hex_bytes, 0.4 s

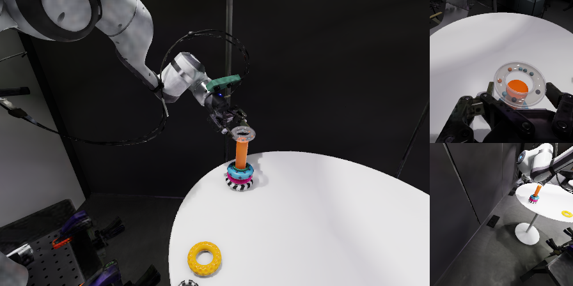R 84 314 647, 59 55 -59, -71 1 -71, 83. Camera 528, -1 48 88, 100 1 0

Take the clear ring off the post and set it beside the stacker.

7FF8028057F18037F84B8
